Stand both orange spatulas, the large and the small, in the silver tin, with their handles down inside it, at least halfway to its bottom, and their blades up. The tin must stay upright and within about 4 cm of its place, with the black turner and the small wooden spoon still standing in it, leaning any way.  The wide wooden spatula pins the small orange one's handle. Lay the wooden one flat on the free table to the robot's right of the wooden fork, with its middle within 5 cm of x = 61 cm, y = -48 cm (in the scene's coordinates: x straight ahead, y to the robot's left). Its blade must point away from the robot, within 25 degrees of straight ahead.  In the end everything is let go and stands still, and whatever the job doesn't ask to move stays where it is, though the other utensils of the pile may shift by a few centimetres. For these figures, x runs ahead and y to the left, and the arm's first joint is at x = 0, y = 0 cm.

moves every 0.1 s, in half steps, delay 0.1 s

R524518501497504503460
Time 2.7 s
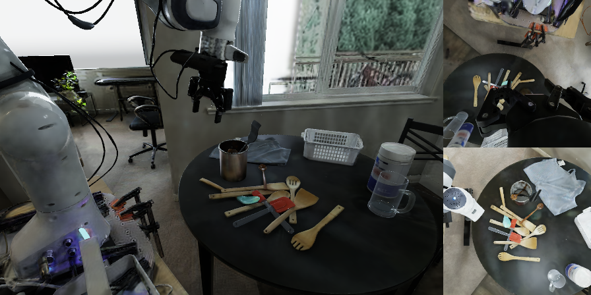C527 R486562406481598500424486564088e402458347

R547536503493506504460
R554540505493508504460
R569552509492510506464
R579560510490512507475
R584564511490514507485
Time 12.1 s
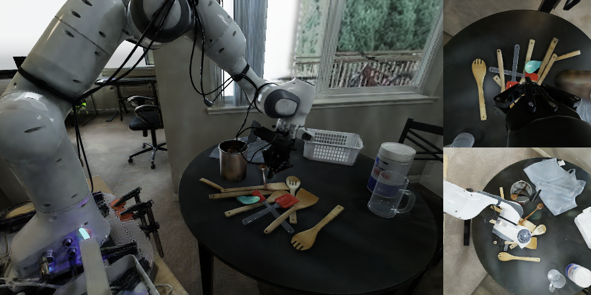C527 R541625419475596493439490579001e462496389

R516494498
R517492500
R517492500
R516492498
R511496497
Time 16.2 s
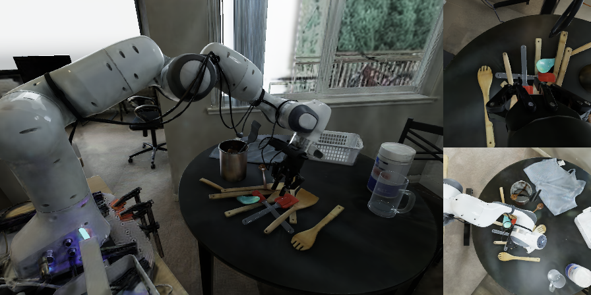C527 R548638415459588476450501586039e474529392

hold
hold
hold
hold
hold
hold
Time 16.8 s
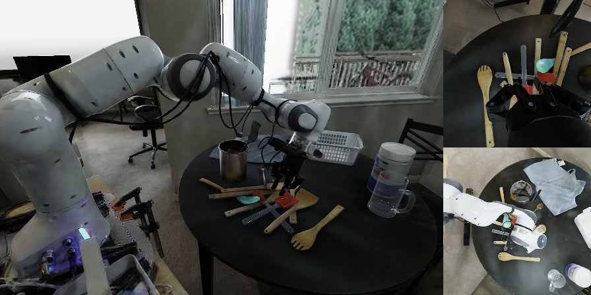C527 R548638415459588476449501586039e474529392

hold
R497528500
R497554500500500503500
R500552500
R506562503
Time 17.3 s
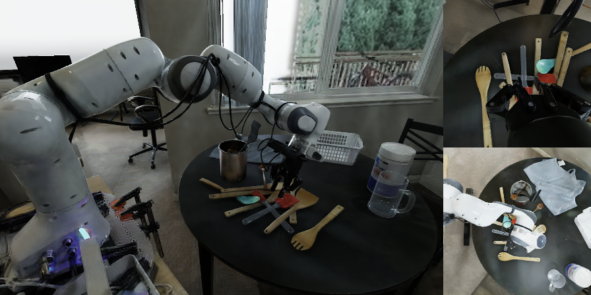C527 R547641415458587475449500586039e474531392

R510558504500500503500
R511554505
R513544507e508578483
R513538507
R513530507
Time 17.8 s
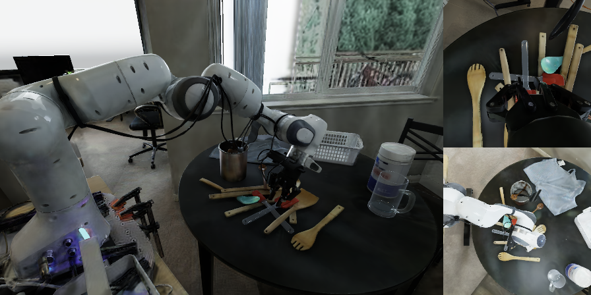C527 R546651415457586473448500585039e475542391

R511524508
R510522507
R509518508
R507518507
R507518507
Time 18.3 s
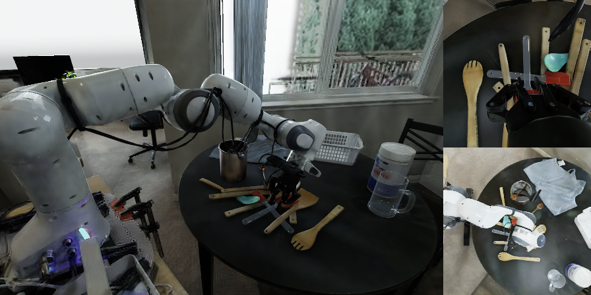C527 R547656415457586473447500585039e475549390

R507516507
R506516506
R503514506501506499500
R503514506501506499500
R501514504501506499500
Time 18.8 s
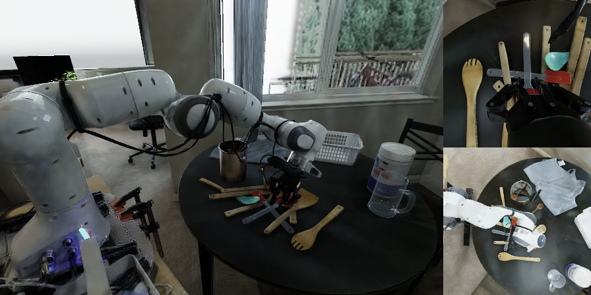C527 R548656415457586473447500585039e475552389

R501512504501506499500
R500512503
R499510501500504500461
R499510501500502500461
R497510500500502500465
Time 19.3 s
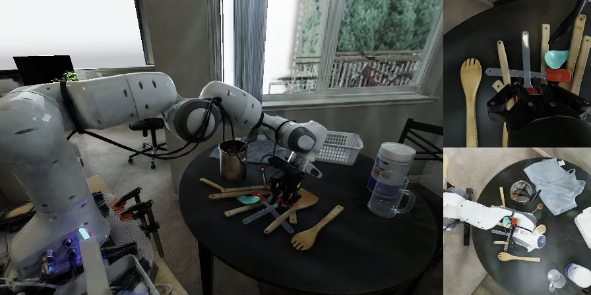C527 R548657416457587475448499586031e475554388

R500508497499502499474
R500508497499502499474
R500508497499500499474
R500508497
R500508497
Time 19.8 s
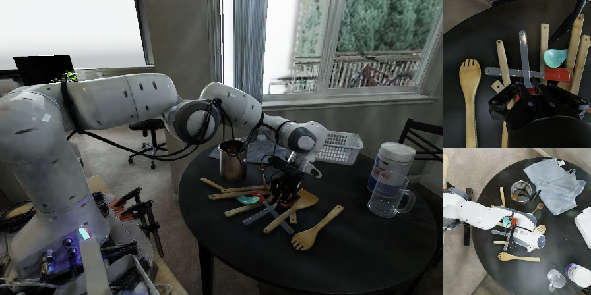C527 R548657416456586475449499586027e475553388

R500508497
R500508497
R500508497
R500508497
R500508497
R500508497
R500508497
R500508497
R500508497
R500508497
R500468497503498497490
R500430500506496494490
R500388506515490487490e484274531
R493384504514490488490
R472352503520486488490
R446348501524482487490
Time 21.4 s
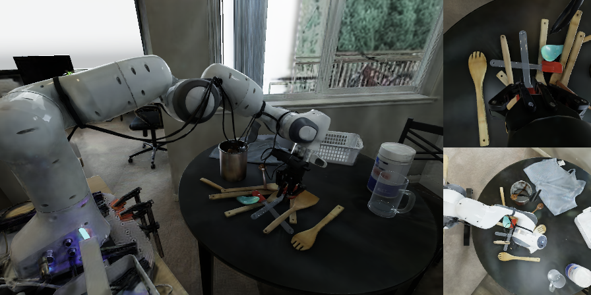C527 R555647419466592480447499585027e475539390

R435342504531478482490
R412390485521484493490
R391404484523482494490
R394408495527480490490
R417378528535476478490
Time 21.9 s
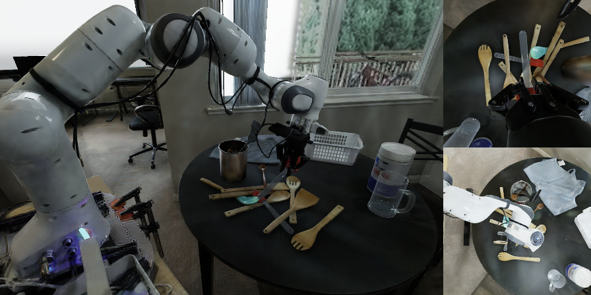C527 R555623425479597492438493578027e467507390

R430346552539474471490
R439370538531480477490
R436376544529480475490
R440382553532480473490
R439384575536478468490
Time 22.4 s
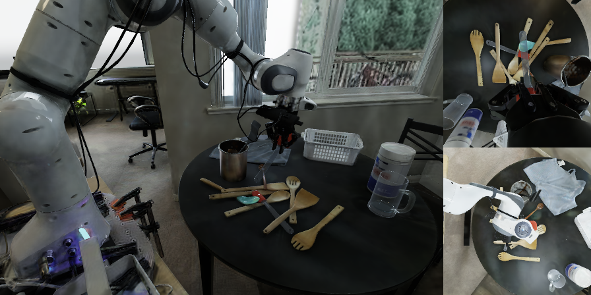C527 R550603437493599510428488568027e456487385

R435380588539476465490
R434394581535476467490
R436410569531480471490
R442426555526482473490
R454446531518486478490
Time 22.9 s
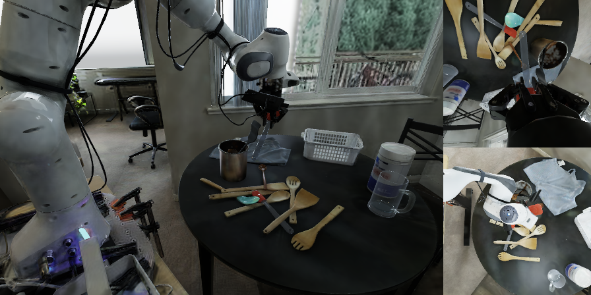C527 R543586457507594532418487556027e445476382

R455452532518486478490
R454454539519486477490
R450450549522486474490
R454458533517488477490
R451460533517488477490
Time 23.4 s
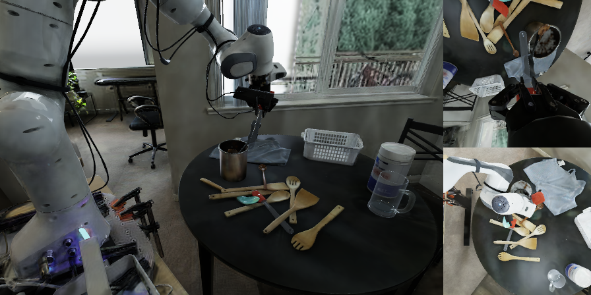C527 R537579471514588546413489548027e441473381

R450464535518488476490
R446464542519486474490
R454470525514488477490
R450476524514490474490
R448480522514490474490
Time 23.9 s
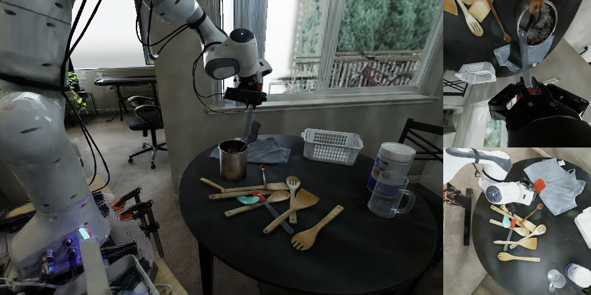C527 R529575485518579559409491540026e439472382

R447484524514490474490
R452490518511490474490
R470494502505492480490
R479502493501494482490
R484504490501496482490
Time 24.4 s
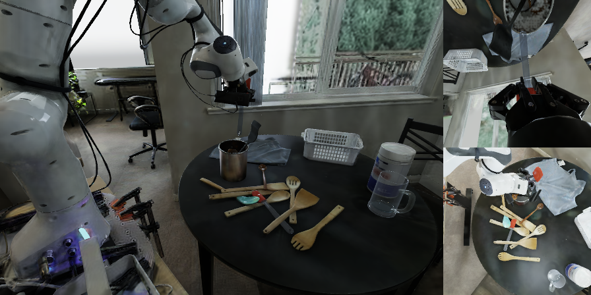C527 R519572494521570569406495534026e439472382

R484504493502496483490
R484502496501496484490
R490502496500496486490
R493502493498498484490
R494502492498498484490
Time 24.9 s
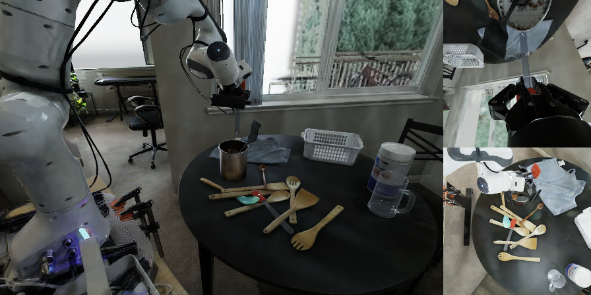C527 R515573497522565572405497531026e440473382

R494502492497498486490
R496502490497498486490
R500502486496498487490
R501502482494500489490
R504502479493500490490
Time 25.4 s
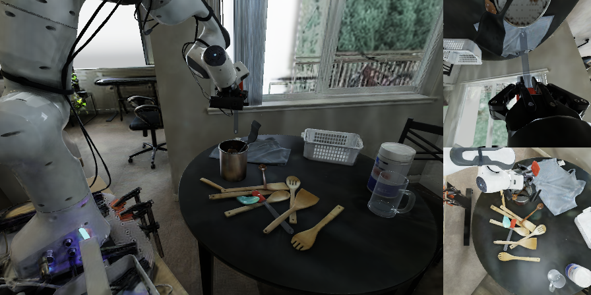C527 R513573499523562575405499530026e441474382

R504502479491500492490
R502502477491500492490
R501502479491500492490
R500502480491500492490
R497502483494500494490
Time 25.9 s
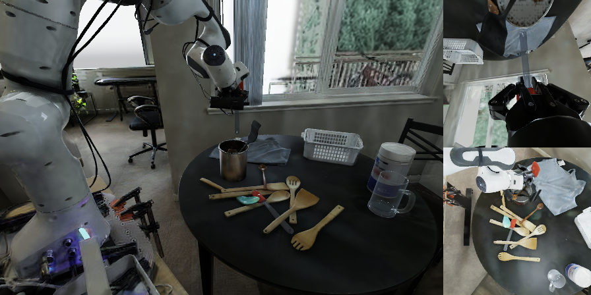C527 R514573498525563574405501531026e442474382

R496502487
R494500489
R494500492
R494496494
R496494496
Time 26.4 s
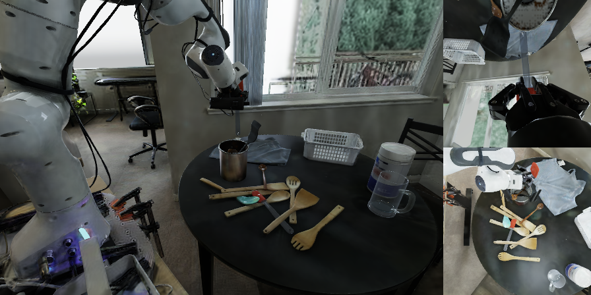C527 R514574497526564572405504530026e441474382

R497494497
R499494499
hold
hold
hold
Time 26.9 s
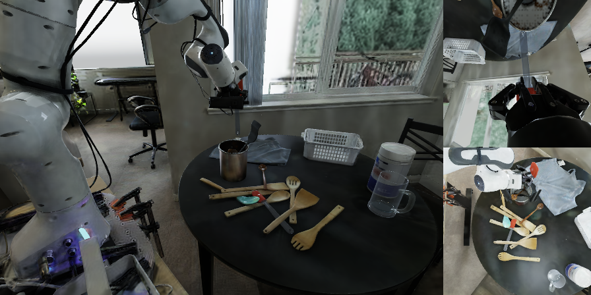C527 R514573496526564572405505530026e441473382

hold
hold
R500530497
R498560493
R500586489
R507604490
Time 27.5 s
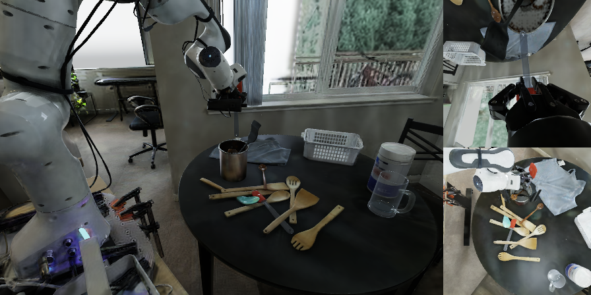C527 R513577494526564572405503532026e441474382

R510582501
R511582505
R510584510501496496490
R510566513501496496490
R512576511500496494490
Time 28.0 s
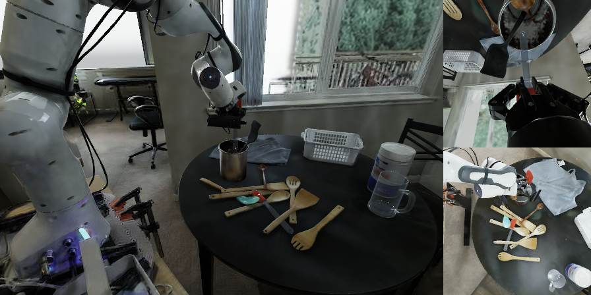C527 R512592490526564572405502532026e445477385

R513586510
R512570511e507534548
R511576508e505536552
R510574510
R507570510
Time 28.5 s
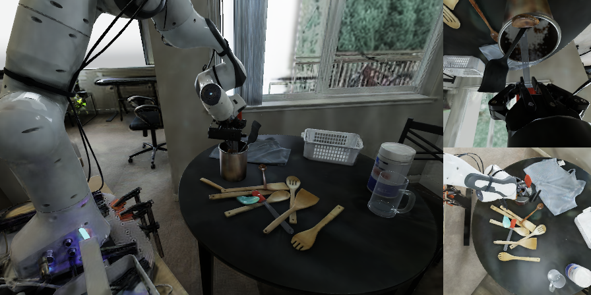C527 R512603488526564572405503532026e446481390

R507556510
R510552510e495530545
R513546510e490528545
R509544511
R502540513
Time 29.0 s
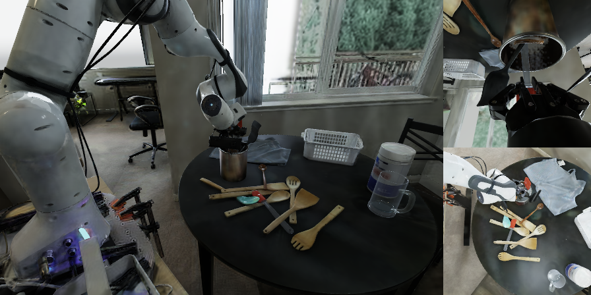C527 R513611487526564573405504531026e446484395

R503538511
R506536508e489524537
R509538508e487524540
R504538510
R499536510
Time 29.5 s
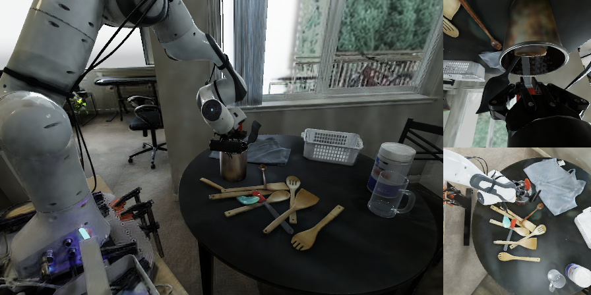C527 R513615487527563573405504531026e444486398

R500528511
R503522508
R504518510500498500514
R504518510500498500513e493516521
R503518511499498499513e493516521
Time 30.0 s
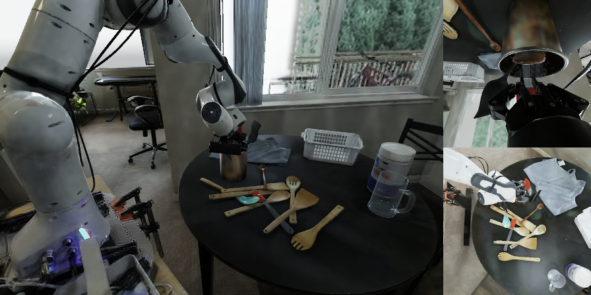C527 R513616487526564573405504531030e444487400

R502518510
R499518510
R503514508
R506510506
R507504501
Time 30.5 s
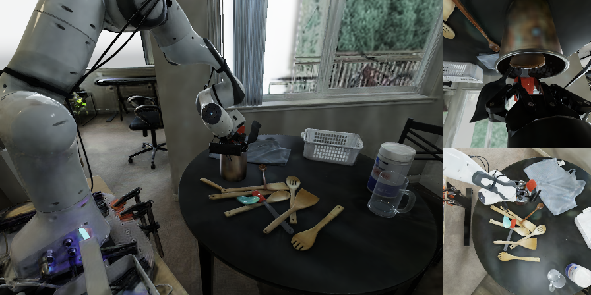C527 R512618488526564572405504530039e443488402

R506500500
hold
hold
hold
hold
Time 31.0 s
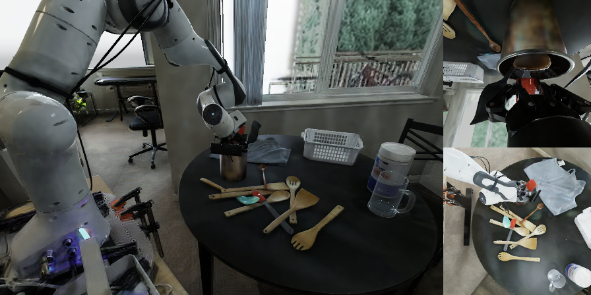C527 R513619488526564572405505530039e443489402

R496498499
R496498499
R496498499
R496498499
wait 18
R494474475
R486444451
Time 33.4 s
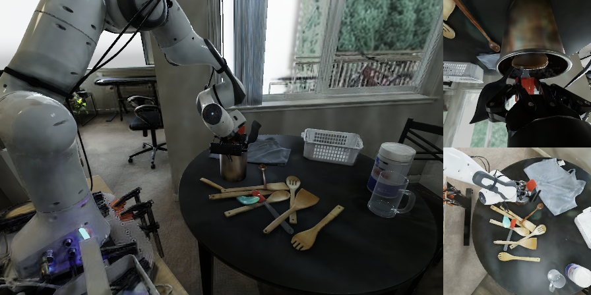C527 R513619488526564572405504530039e442487401

R493420412494506506500
R501404384489512509500
R513416377485516513500e456422424
R519434385485516513500
R522456396485516513500
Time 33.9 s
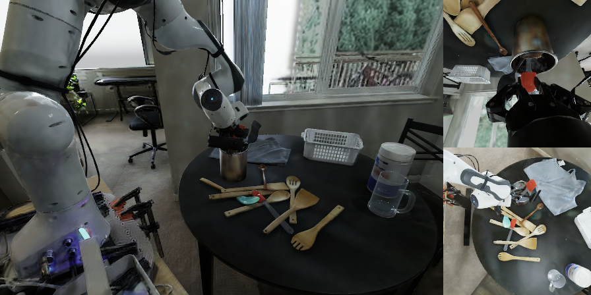C527 R514607473526570567406502534039e438478392

R517478425487514510500
R525490427487514510500
R534498424485514510500
R544500417483516512500
R538498431487514510500
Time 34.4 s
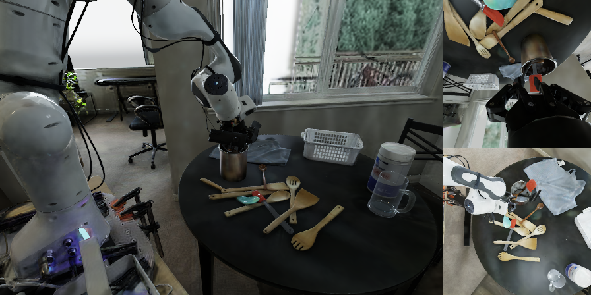C527 R518602457526577558409499541039e435472385

R541502431487516510500
R544506428487516510500
R551510421485516510500
R543510436487514507500
R545516435486514509500
